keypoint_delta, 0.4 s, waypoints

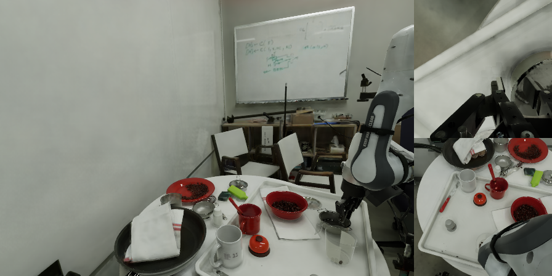R 483 507 650, -6 99 13, -91 0 -42, 28. Camera 546, -2 25 97, 100 6 0

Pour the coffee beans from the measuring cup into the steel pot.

R498497503506499502498500498
